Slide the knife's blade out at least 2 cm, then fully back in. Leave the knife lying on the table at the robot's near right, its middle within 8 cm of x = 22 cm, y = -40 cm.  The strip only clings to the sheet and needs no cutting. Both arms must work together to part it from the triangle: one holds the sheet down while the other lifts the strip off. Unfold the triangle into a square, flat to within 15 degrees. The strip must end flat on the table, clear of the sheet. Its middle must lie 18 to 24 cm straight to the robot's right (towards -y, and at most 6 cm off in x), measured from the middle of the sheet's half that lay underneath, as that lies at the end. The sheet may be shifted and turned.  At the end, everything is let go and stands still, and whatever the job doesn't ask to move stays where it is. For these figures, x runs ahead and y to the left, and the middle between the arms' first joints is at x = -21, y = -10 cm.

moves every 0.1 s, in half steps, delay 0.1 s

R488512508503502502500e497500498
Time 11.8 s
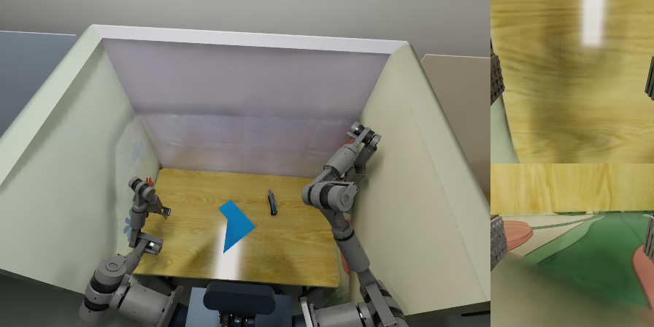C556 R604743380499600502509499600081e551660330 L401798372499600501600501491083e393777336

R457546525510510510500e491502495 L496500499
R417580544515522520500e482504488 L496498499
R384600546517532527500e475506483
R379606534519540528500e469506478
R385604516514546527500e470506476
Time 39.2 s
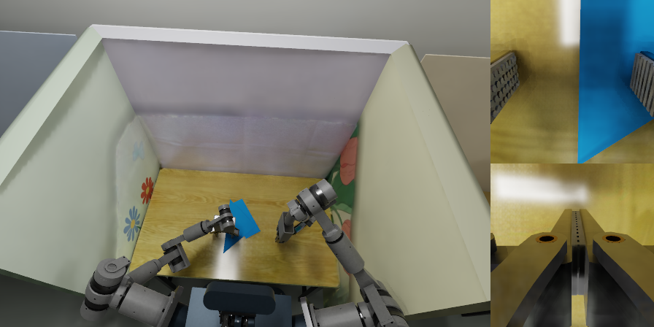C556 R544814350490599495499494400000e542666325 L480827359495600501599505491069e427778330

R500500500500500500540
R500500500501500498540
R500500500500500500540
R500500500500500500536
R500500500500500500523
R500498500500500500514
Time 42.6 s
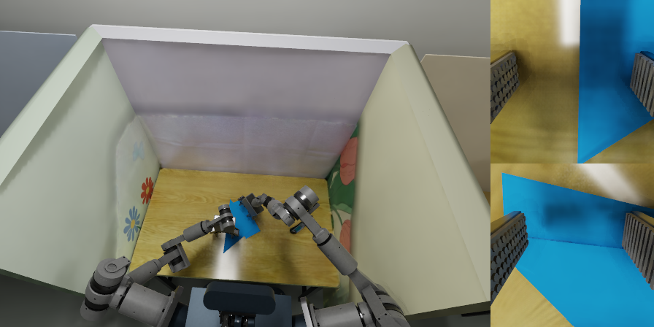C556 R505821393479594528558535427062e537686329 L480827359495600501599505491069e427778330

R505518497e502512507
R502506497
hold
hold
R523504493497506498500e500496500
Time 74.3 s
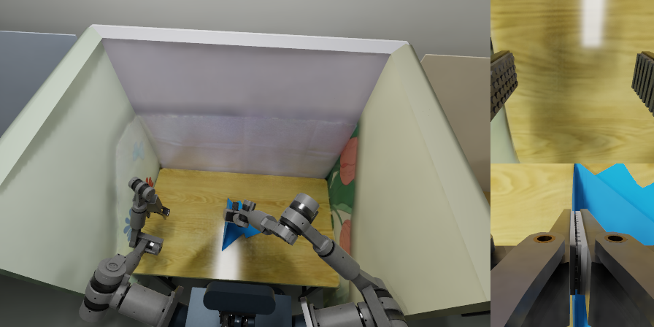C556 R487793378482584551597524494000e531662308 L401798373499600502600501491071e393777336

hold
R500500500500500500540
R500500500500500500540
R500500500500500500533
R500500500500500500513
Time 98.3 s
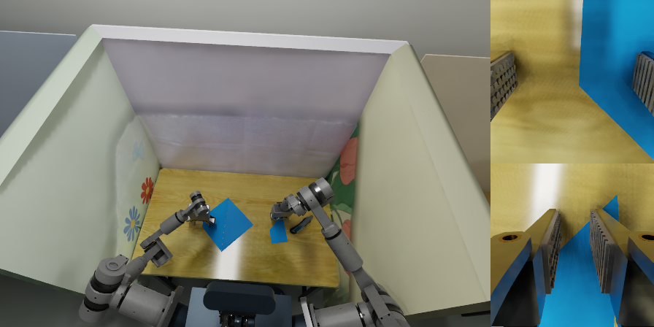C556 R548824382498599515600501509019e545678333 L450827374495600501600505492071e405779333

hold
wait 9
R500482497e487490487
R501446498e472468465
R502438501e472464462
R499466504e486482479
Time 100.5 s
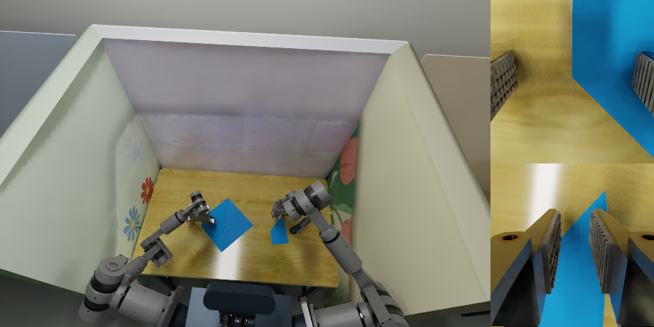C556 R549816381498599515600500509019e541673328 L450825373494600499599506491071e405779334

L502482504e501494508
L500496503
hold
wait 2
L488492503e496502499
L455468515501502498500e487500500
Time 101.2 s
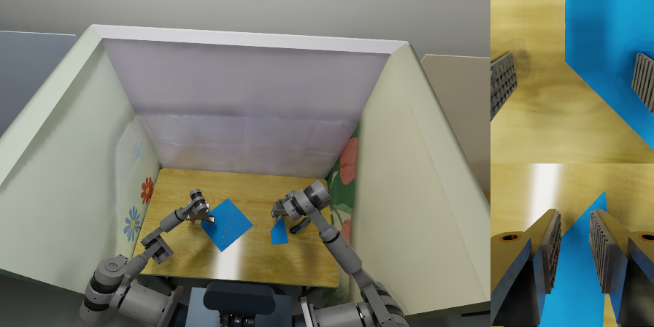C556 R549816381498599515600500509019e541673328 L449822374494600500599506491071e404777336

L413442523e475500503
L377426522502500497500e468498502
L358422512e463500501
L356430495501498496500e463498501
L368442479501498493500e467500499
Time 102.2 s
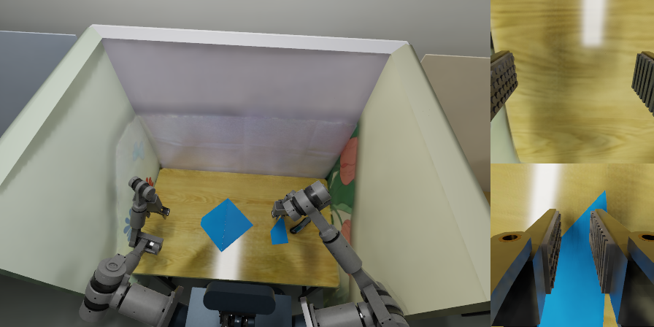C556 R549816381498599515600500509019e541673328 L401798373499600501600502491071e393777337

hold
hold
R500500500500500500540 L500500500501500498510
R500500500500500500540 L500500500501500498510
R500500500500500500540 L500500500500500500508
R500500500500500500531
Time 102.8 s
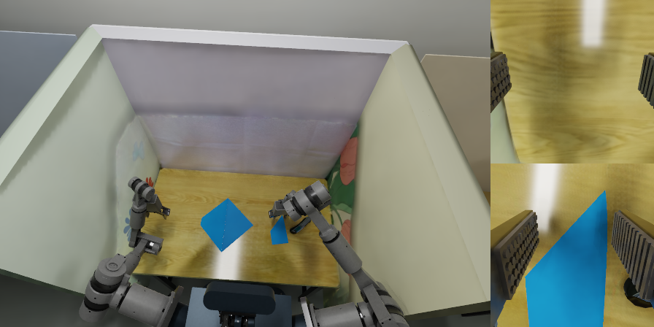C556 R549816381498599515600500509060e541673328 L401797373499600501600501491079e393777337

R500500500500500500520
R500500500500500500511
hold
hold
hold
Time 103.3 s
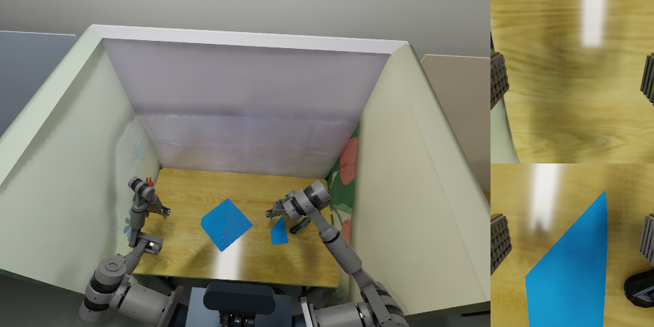C556 R549816381498599515600500509078e542669326 L401797373499600501600501491079e393777337

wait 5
R518462519505500497500e503474490
R554378554518500494500e518416468
R576318565525500494500e532378447
R556350542520502498500e530400450
R519432521510502500500e514456476
R500488503
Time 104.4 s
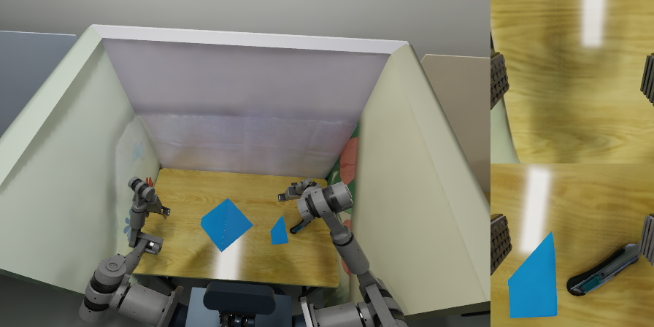C556 R562785391502596529600495508078e546653319 L401797373499600501600501491079e393777337

hold
hold
hold
hold
hold
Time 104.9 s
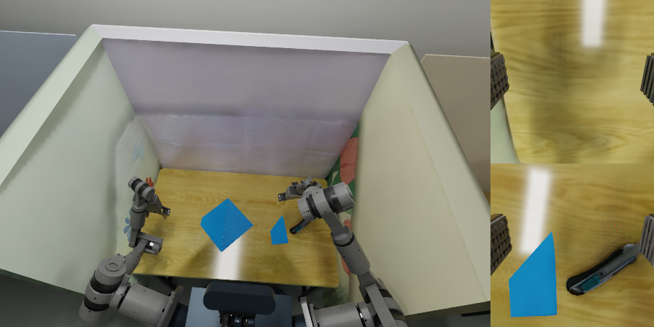C556 R562785391502596529600495508078e546652319 L401797373499600501600501491079e393777337

hold
hold
hold
hold
hold
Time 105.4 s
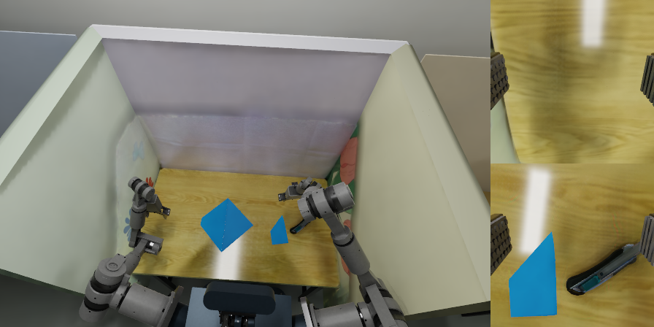C556 R562785391502596529600495508078e546653319 L401797373499600501600501491079e393777337

hold
hold
hold
hold
hold
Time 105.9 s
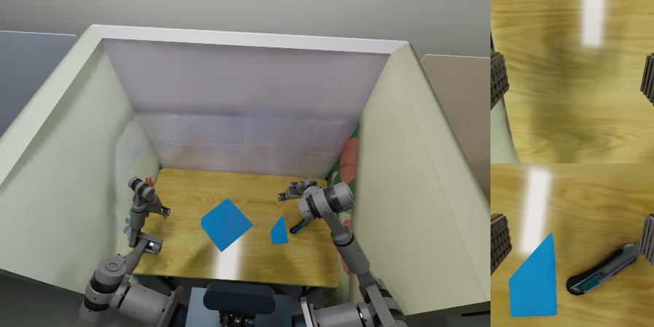C556 R562785391502596529600495508078e546653319 L401797373499600501600501491079e393777337

done
